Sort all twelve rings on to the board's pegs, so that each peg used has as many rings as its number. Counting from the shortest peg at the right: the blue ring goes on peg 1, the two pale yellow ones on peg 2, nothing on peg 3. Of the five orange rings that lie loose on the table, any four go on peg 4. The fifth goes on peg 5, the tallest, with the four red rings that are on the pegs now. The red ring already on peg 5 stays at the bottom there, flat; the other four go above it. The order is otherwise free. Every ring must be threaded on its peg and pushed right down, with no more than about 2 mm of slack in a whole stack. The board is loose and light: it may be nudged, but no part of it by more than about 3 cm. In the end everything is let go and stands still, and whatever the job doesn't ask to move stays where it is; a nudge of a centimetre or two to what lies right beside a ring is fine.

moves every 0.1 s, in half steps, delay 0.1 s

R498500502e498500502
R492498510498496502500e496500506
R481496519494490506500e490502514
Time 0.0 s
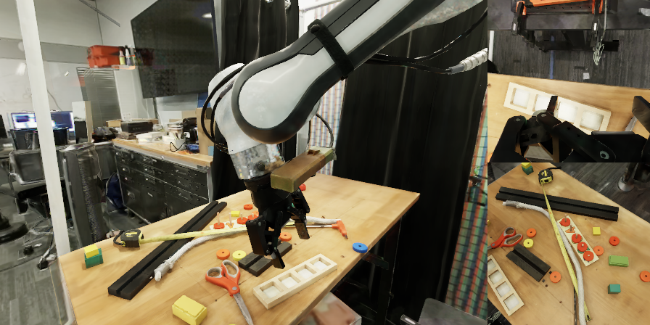C514 R524574352534594490433516427082e600461311

R469494535490482510500e483504521
R456492553488476514500e475506533
R446490568483472517500e467508543
R437490582481466519500e458512553
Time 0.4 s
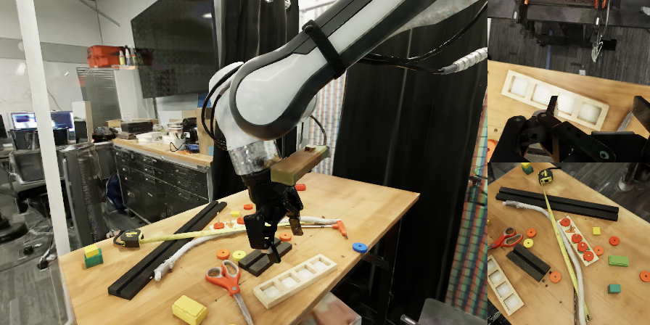C514 R519573359529595490442509419082e598461314

R431492594481462521500e452514558
R427494604481458523500e448518564
R426496614483454525500e446522568
R428496626485452526500e444526570
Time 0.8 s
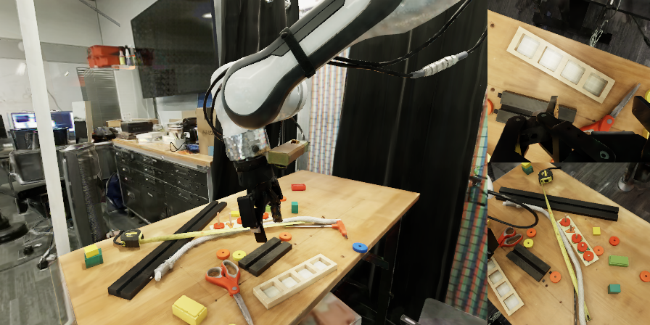C514 R512572372522597488457498410082e593463321

R435498638487450526500e446530572
R441500646491448526500e446534574
R447502652493448526500e448538574
R455504655497448524500e450540572
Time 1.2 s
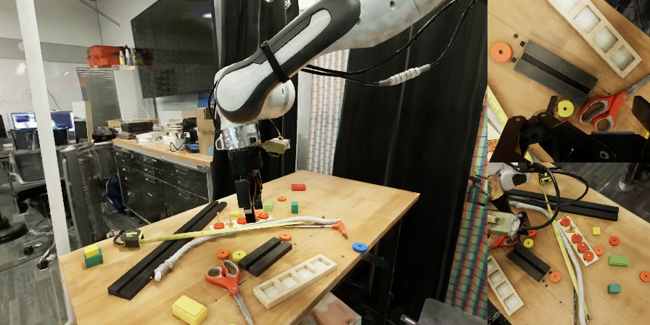C514 R506572392513598488482491402082e587467330

R463506657499448522500e450542572
R469506655503448520500e454544569
R473506649505448518500e456546565
R479506641505450516500e460546561
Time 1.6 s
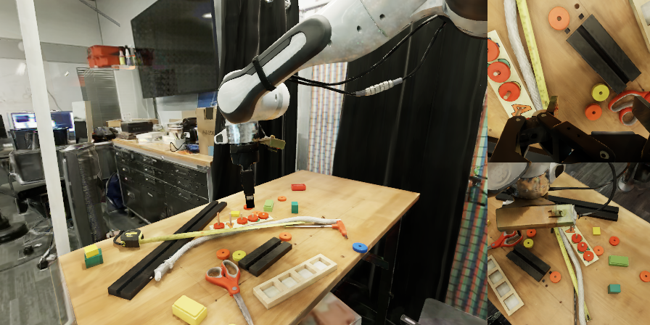C514 R504573417506600493512492401082e581472339

R484504632508454512500e462544557
R486504620508458510500e466542551
R489504606508464508500e471538545
R489502590508468508500e477534539
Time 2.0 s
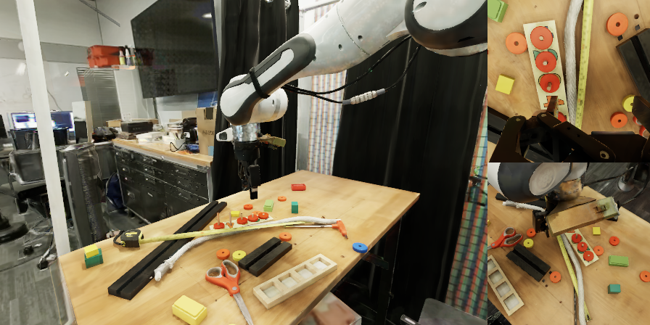C514 R504574431503600497530496405082e578476345

R490500574506474508500e481528531
R488498554504482506500e485522524
R487496536502488506500e489516516
R487496524502492504500
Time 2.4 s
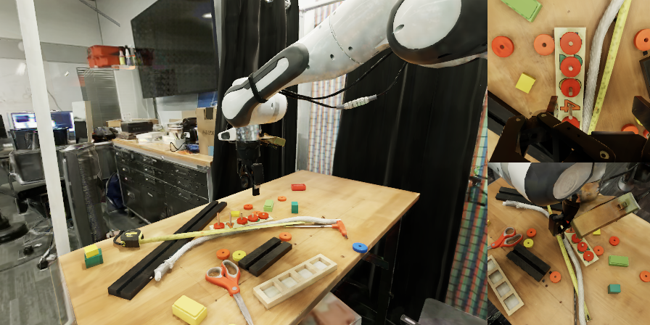C514 R505575439502600499539499408082e576479348

R487496518500496504500
R489494516
R490494514
R492494512
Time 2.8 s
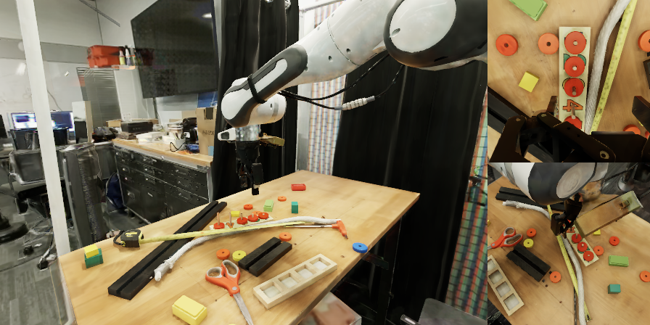C514 R504574440501600500540499408082e576480349

R494496510
R496498506
hold
hold
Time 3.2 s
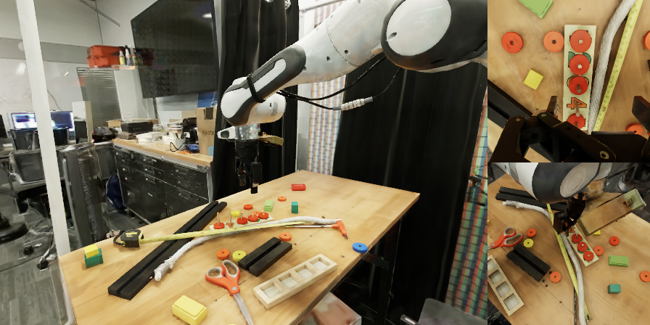C514 R503574441500600500541500409082e575480349

hold
R502500496
R502498496
R502498496
hold
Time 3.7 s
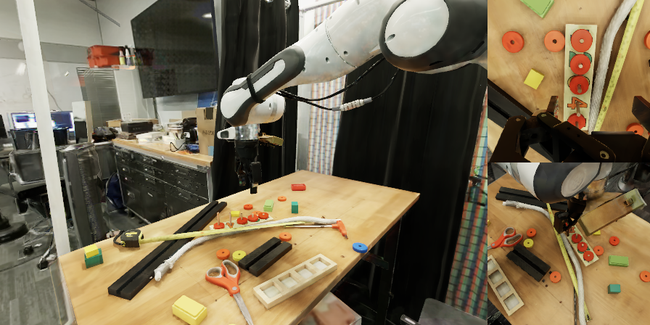C514 R503574441500600500541500409082e575480349

hold
hold
R490500498500500500469
R478500497502500500469
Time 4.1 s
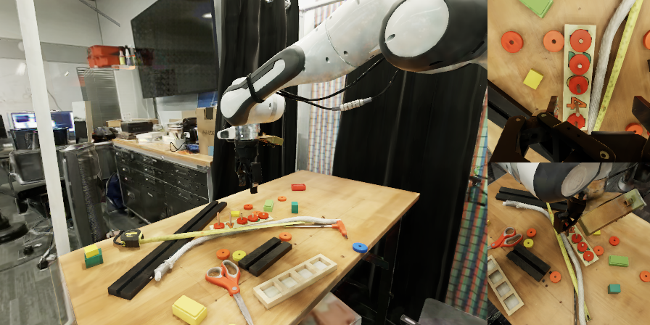C514 R503574441500600499541499409080e575481349

R470510499502500500471
R464522499500502500481
R470544501500504500491
R476562505500506500500
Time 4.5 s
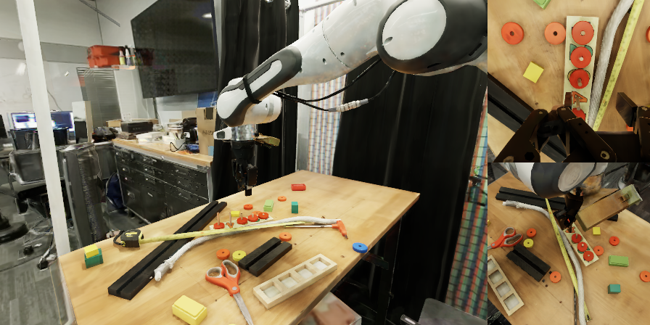C514 R499577439501600499543499410051e573483350

R482574507502508500500
R484574511504508502500
R484568509504508502500
R486556508504508502500
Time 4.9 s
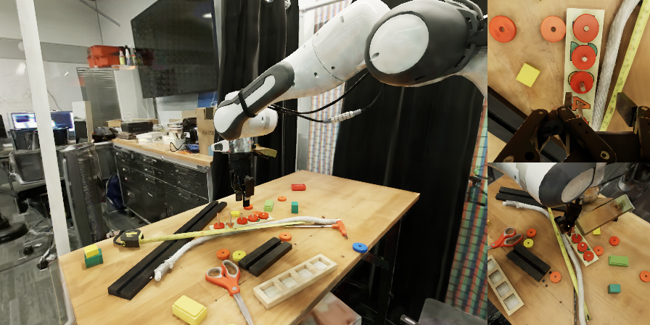C514 R498586440502600498542497409051e570486352

R488544506504508502500
R490534506506508504500
R490528504506508504500
R492524502504508504500
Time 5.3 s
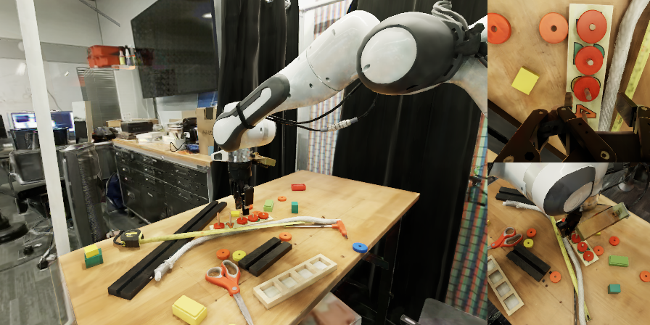C514 R497592441502600498541497409051e569488354

R494524500504506504500
R494526500504506502500
R496526500504506502500
R496522500504506504500
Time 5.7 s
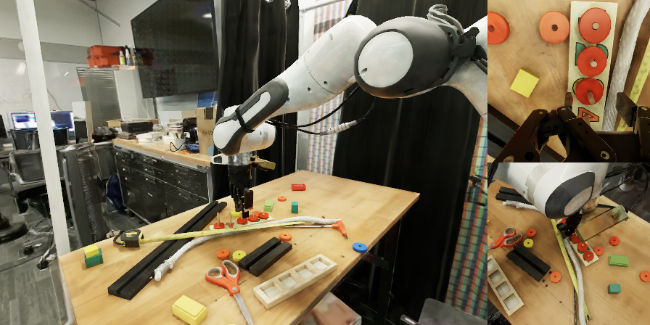C514 R497594441502600498541497409051e568489354

R494516500506506504500
R496510500504506504500
R496508498504506504500
R496506498504506502500
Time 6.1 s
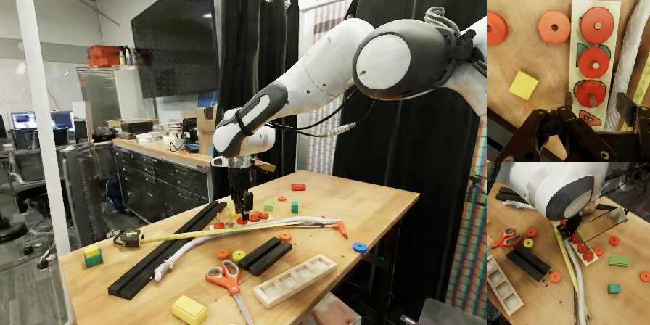C514 R497596441502600498541497409051e568490355

R496506498504506502500
R498506498504504502500
R498502496
R500500496
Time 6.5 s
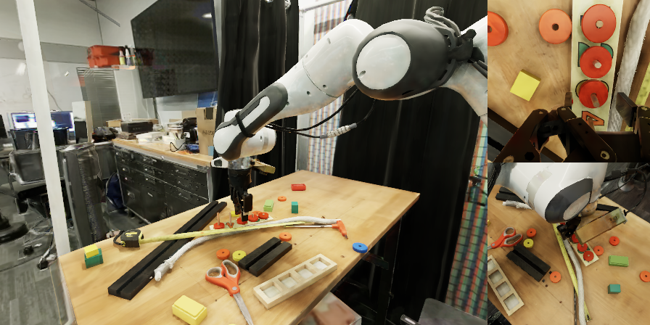C514 R496597441500600500539499408051e568489354

R502496496
R504492498
R504492498
R504494500
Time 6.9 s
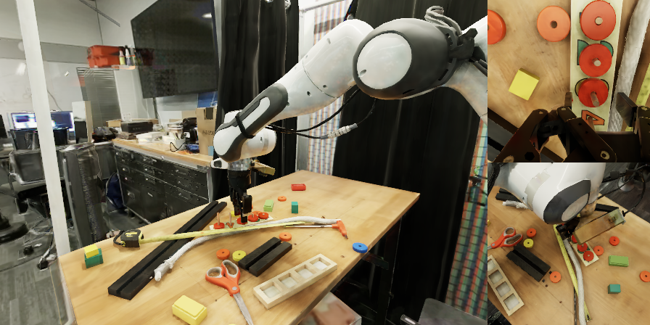C514 R496597441500600500539500408051e568489354

R504498500
R504500500
hold
hold
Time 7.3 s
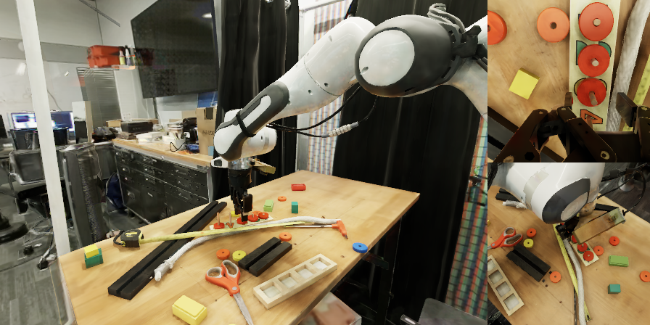C514 R496596440500600500539500408051e568489354

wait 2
R500506502
R500510504
R500518504
R500522504
R498526506
R496526506
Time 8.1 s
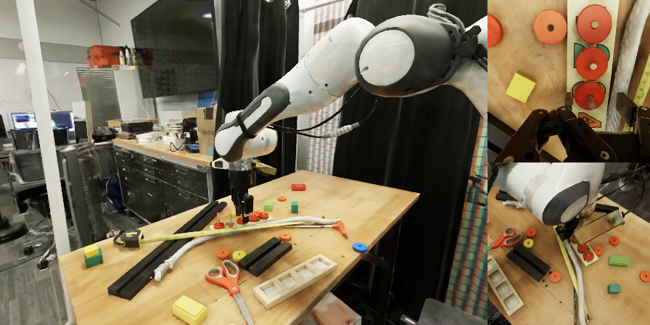C514 R497598440501600500539499408051e568489354

R494524508
R494522508
R494518510500500500465
R494514510500500502465
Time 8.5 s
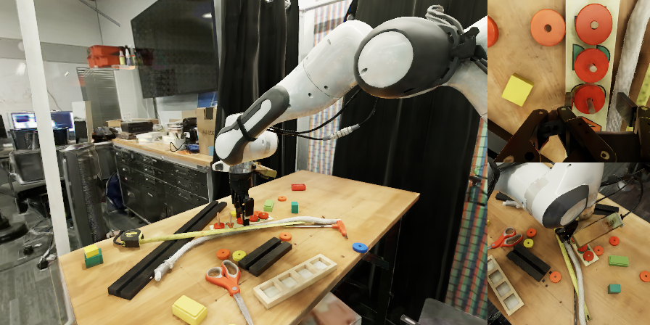C514 R497600440501600500539499408049e568489354

R494510510500500502468
R494510508500500500478
R494510508500500500481
R492508508500500500481
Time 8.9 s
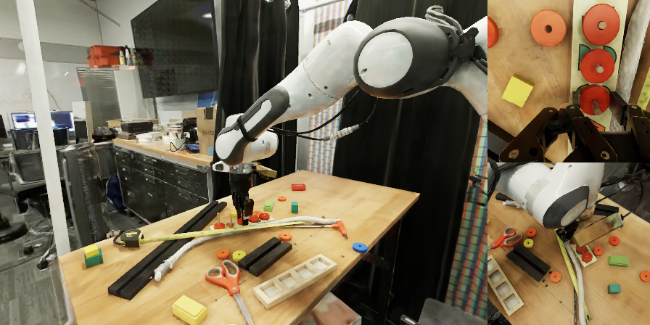C514 R497600440500600500539500408035e568489354

R496500504500500500481
R498492500
R500482498
R502472496
R502462496
R504454494
R506438492
R508426488
R506416486
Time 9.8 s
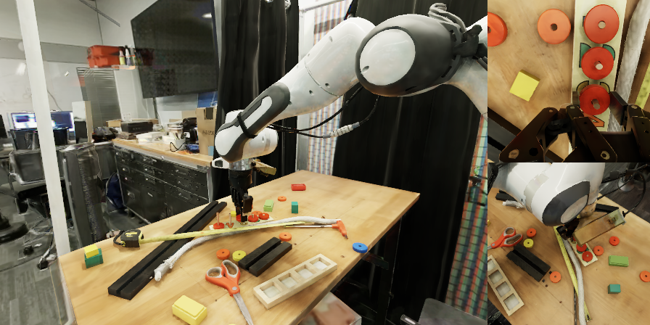C514 R496595441499600501539501408035e569488354

R505410484
R485422477
R467438473
R449460466
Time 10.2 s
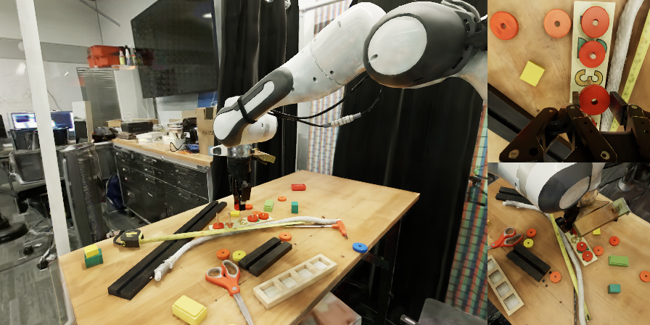C514 R494585440498600501539501408035e570486352

R445476466
R447488472
R457494481
R472496489
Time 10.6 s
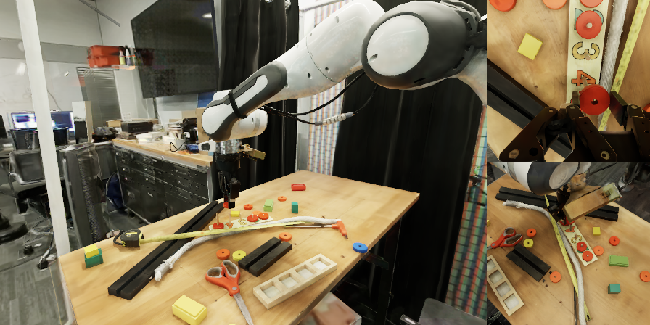C514 R485583435498600500539501408035e568487351

R480498491
R484496491
R484496489
R484496489
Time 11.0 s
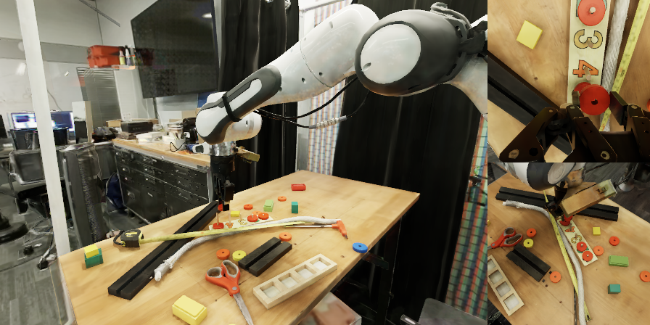C514 R482584435498600500539501408035e566489351

R482496487
R484496487
R486496490
R492494492
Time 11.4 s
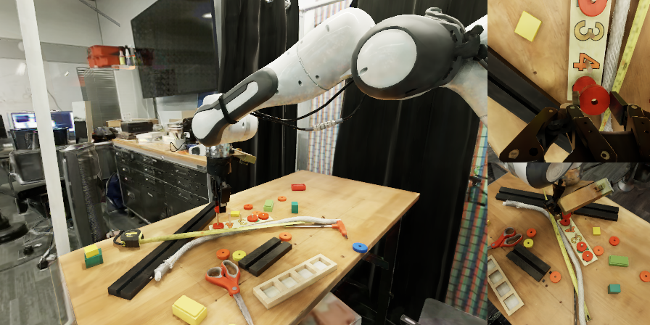C514 R480585433498600500539501408035e564490352

R496492494
R500490494
R502488494
R502488494
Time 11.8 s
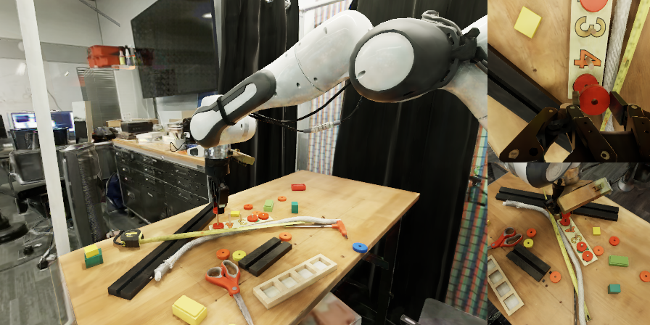C514 R479586433498600500539501408035e564491352

R502488494
R500490494
R500494498
hold
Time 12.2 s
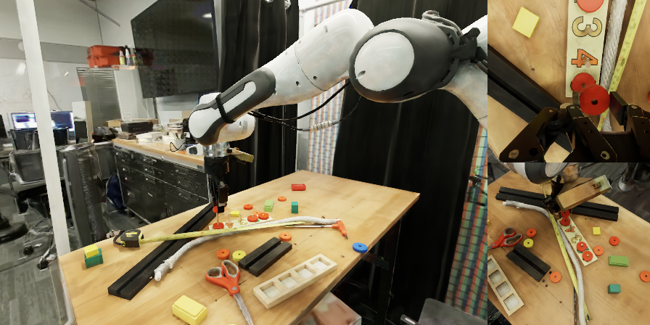C514 R479584432500600499539500408035e564491352

hold
R504502504
hold
hold
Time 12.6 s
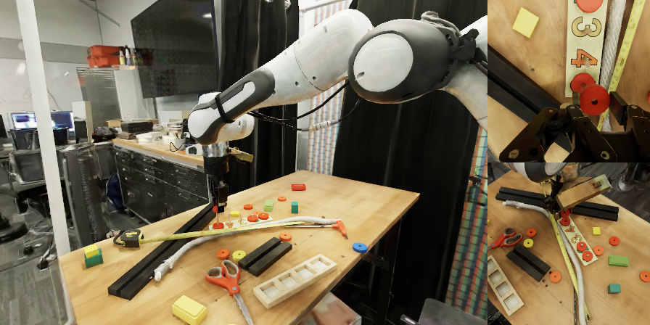C514 R479584433501600500538499408035e563491352

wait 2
R496502500
R494508502
R492512504
R492514504
R492512504
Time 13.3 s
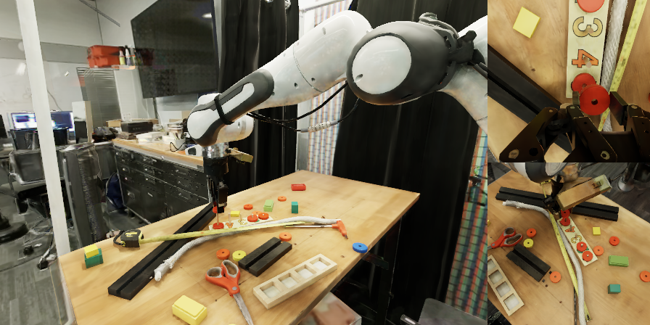C514 R479585433501600500539499408035e563492352

R492510504
R492506502
R492504502
R494502502
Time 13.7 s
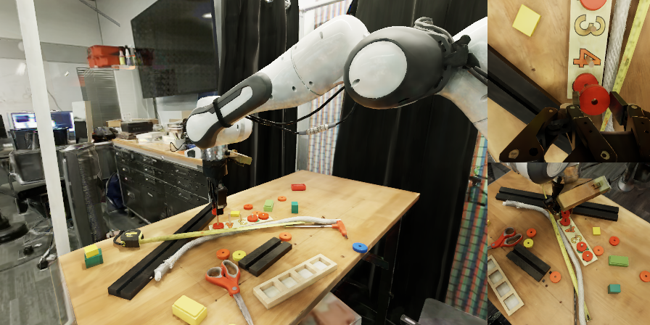C514 R478587433501600500539499408035e562493352

R496502502
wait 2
R498502502
R496504502
R496506502
R496506502
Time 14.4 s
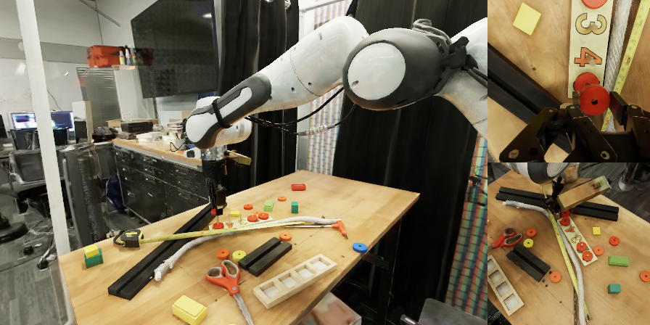C514 R478587433501600500539499408035e562493352

R496506502
R496508504
R496508502
R496508502
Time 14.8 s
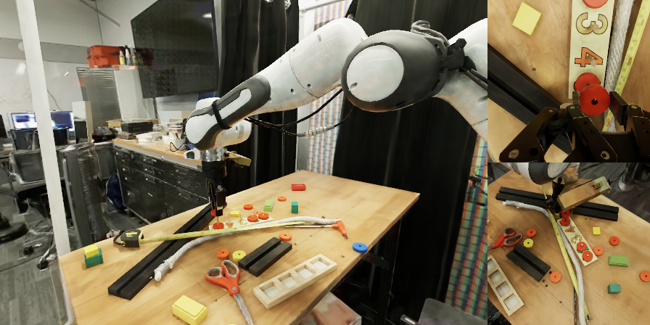C514 R477588433501600500539499408035e561494353

R496512502
R496514502
R496512502
R496514502
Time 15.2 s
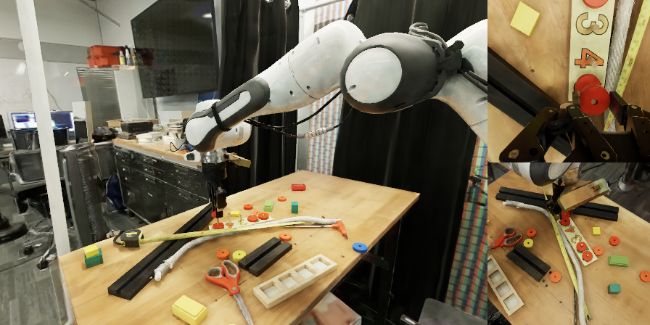C514 R478589433502600499539498408035e561494353

R496516502
R498518502
R498520500
R500522500
